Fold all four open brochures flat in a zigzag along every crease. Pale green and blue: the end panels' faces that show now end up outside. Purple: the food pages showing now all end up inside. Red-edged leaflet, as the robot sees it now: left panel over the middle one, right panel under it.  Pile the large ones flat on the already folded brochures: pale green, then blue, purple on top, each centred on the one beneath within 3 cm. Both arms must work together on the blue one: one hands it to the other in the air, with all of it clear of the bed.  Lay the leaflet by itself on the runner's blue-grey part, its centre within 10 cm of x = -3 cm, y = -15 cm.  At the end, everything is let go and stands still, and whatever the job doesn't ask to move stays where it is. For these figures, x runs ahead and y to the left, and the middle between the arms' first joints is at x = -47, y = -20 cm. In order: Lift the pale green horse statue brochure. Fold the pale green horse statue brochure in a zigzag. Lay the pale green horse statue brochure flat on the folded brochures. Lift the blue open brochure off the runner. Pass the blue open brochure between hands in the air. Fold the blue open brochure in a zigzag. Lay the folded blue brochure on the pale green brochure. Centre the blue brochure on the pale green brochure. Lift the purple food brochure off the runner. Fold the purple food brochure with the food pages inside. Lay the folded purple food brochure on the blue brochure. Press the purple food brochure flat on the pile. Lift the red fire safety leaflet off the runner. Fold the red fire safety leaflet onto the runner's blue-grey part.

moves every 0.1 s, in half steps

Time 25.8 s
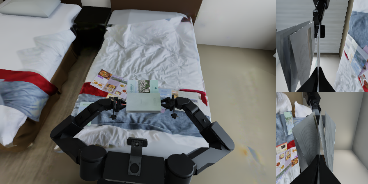C555 R538707373400500501500400500002e633712310 L493714375600499502501600500001e382727329

hold
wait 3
R498498499501500498514
R498498499501500498513
R500498500502500501510
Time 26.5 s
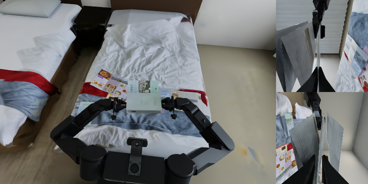C555 R537707372400501500499400500013e633712310 L493714374600499501501600500001e382727329

R505502509 L498500505
R505502509 L498500505
R505502509 L498500505
R522500505 L498500505
R537500506 L498500505
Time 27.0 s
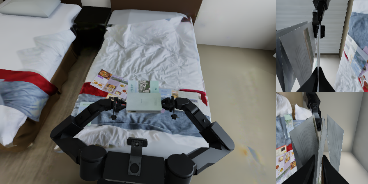C555 R538707371400500498500400499014e633712310 L493714374600499501501600500001e382727329

R561498525
R582494543499508497500
R560476590499510497495
R531460628501508498495
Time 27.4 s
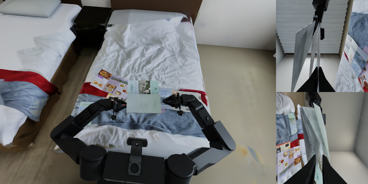C555 R548705380400502497498400501009e632710312 L493714374600499501501600500001e382727329

R503446646504504502495
R499456644
R485484607499508502496
R464506571497510501500
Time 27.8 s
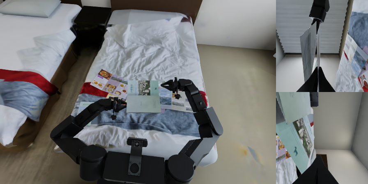C555 R543697403400501499499400499000e621708331 L493714374600499501501600500001e382727329

R456538540
R459554538
R484586535
R504614530496504500500
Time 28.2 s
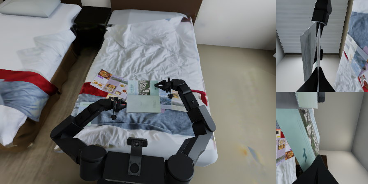C555 R536707408400501497499400497000e615713336 L493714374600499501501600500001e382727329

R513626506494504499500
R510620483492504499500
R508600449
R510584423
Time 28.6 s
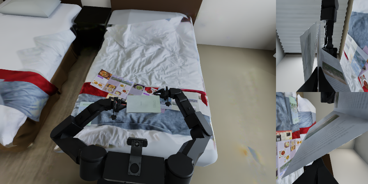C555 R536729404400500500500400501000e615723331 L493714374600499501501600500001e382727329

R513552398
R509530388
R502494383
R501468384
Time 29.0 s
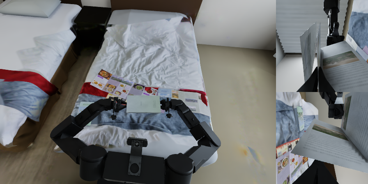C555 R537735384400502501498400502000e625727317 L493714374600499501501600500001e382727329

R503448405
R501446424e538464454
R501448450
R503454460
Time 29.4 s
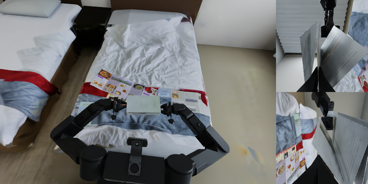C555 R537726372400501500499400502000e631722309 L493714374600499501501600500001e382727329

R502458475
R505466480
R507478490
R507486494
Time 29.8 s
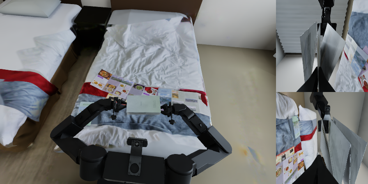C555 R536722369400501499499400502000e633720308 L493714374600499501501600500001e382727329

R507490499
R507490499
R507490499
R507490499
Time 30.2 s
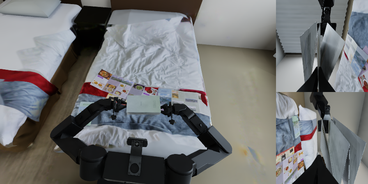C555 R537722369400501499499400501000e633719307 L493714374600499501501600500001e382727329

R505492498
R503496499
hold
hold
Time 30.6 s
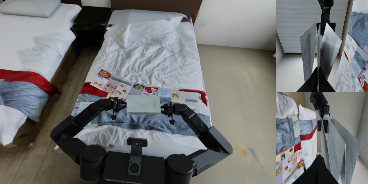C555 R537721369400501499499400501000e633719307 L493714374600499501501600500001e382727329

R520498500
R538498499
R570508509501508498514
R592518515499514497506
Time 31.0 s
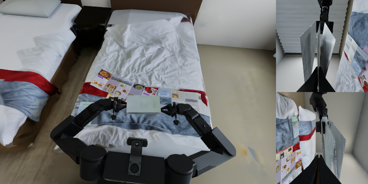C555 R545719367400501498499400497005e636716302 L493714374600499501501600500001e382727328

R613548531493534490507 L479512497499484502499
R621570539493550486500 L460524497501468503499
R621580532490552483512 L435540484498456504499
R620582530488552482510 L428544481498448504499
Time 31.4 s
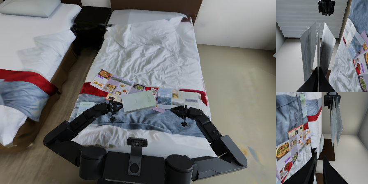C555 R567729374405509530491400502014e641710288 L484719377595499530501600500001e375725318

R621578528489552484512 L426548474498446504499
R625580525485552485508 L428544474498446504499
R626580521481552489510 L431544473499448502499
R626576517479552493506 L432542476499448502499
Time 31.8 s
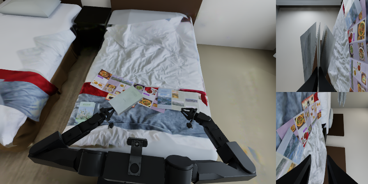C555 R590740379423519561487402514028e643704279 L467729376573500569500600501001e367718302

R628580513476552496507 L431548478493448501499
R629578510476550500505e501496478 L431544478495450502499
R631580506475552502506e501502483 L430544480494450504499
R635574508476554505500 L429546482490450502499
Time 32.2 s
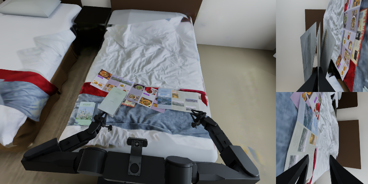C555 R613753382448529580498406533035e643703276 L450738374538504592498600496001e365715295

R634566503477552507505 L429542482491452500499
R637566502478554510500 L429540482490452502499
R638572500478554510505 L427542483488452501499
R635570501480554511500 L429540483487454499499
